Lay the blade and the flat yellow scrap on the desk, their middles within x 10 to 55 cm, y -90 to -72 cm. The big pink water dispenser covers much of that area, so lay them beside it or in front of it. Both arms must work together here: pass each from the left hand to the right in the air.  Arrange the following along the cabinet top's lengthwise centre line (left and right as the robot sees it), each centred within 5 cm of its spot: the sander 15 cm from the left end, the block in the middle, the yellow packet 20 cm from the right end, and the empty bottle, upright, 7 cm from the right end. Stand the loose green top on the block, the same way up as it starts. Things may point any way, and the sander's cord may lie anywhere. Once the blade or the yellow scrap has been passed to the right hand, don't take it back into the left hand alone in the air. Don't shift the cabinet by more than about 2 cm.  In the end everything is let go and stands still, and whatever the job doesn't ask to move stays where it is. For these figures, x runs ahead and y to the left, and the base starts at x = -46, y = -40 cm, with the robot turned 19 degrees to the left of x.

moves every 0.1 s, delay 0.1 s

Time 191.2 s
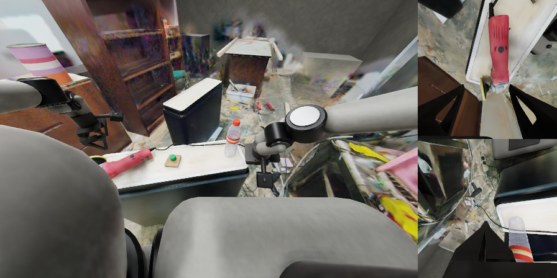C545 R554598316529593522405525519000e600499264 L392593337500600499549499413087e416509256

R569496509496501495500
R568496507495501494500
R567496506495501494500
R565497500495500495500
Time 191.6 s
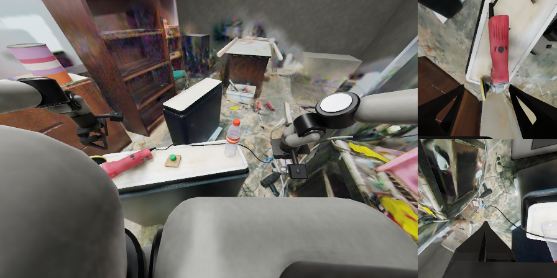C545 R581597320537592515408534516000e603499254 L392593337500600499549499413087e416509256

R563498493495500495500
R561500482495501495500
R559500476496501496500
R558501467496501496500
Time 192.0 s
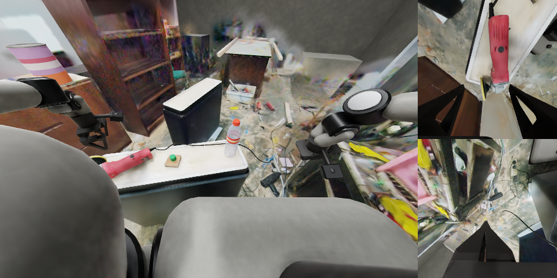C545 R603596317543590510410542513000e605500249 L392593337500600499549499413087e416509256

R557500463496501496500
R555501461496501496500
R556501461496501496500
R556501461496501497500
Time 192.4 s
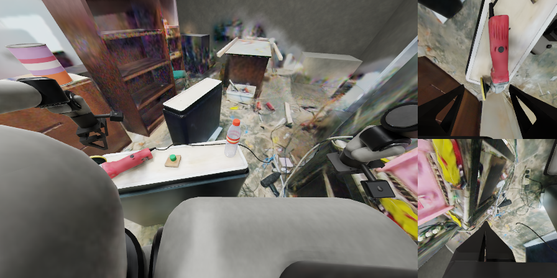C545 R628597302549587505413549510000e607502235 L392593337500600499549499413087e416509256

R556501460496501497500
R555501461496501496500
R553502460496501496500
R549504464497501497500
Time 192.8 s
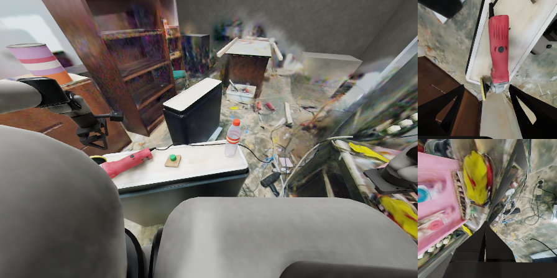C545 R650598286554584500416554506000e607505226 L392593337500600499549499413087e416509256

R546505468498501498500
R541508475
R537510477499501499500
R530512480
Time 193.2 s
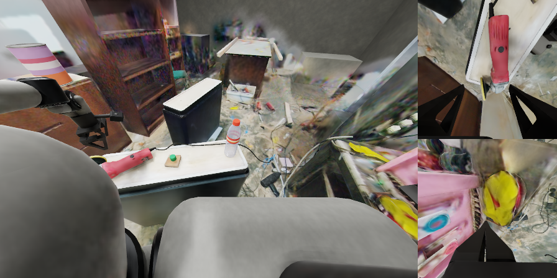C545 R669600275557582498418557506000e607507224 L392593337500600499549499413087e416509256

R526512484
R514507493
R504503497
R498501501
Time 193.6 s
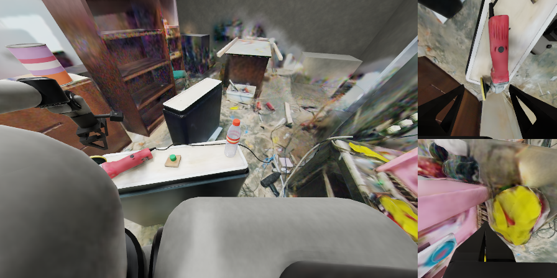C545 R678604269558581496419558506000e608507227 L392593337500600499549499413087e416509256

R498500502
R499501501
R499501501
hold
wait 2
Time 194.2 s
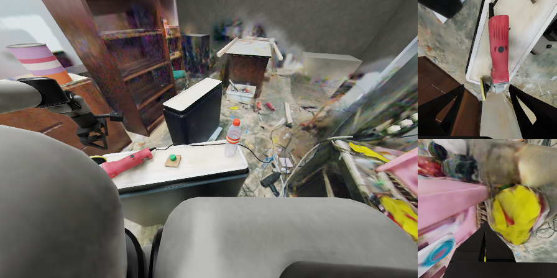C545 R677604269558582496419558506000e608507227 L392593337500600499549499413087e416509256

R502504488
R504509477
R506512468
R506512468
R506511471
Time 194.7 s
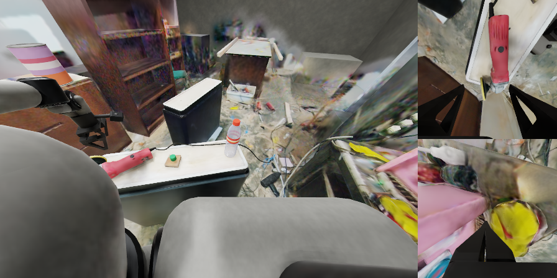C545 R678608261557582497418557505000e607508224 L392593337500600499549499413087e416509256

R507511469
R506513476
R504516483
R502517492
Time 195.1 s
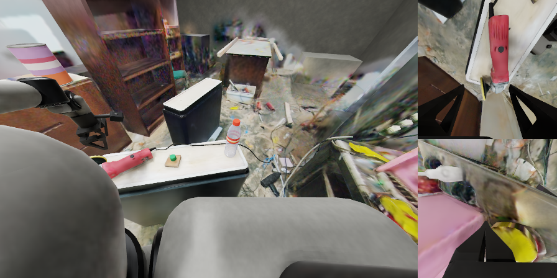C545 R680613252557582497418557505000e607509222 L392593337500600499549499413087e416509257

R502516497
R500509502
R498504504
R496500511
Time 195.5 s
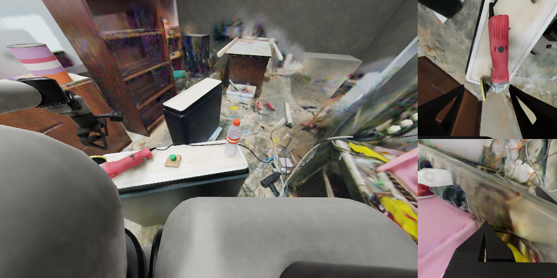C545 R680619251557582496418557505000e609509229 L392593337500600499549499413087e416509257

R493499516
R490498520
R489498521
R490498520
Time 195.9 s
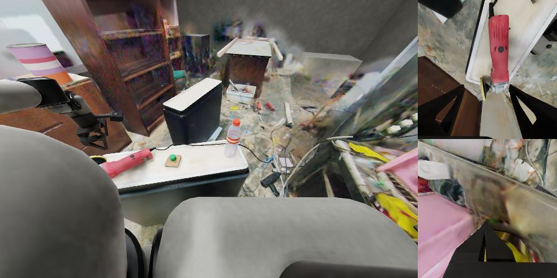C545 R678619255557582495418557505000e609509231 L392593337500600499549499413087e416509257

R492499518
R493499517
R494499513
R494499511e504499499
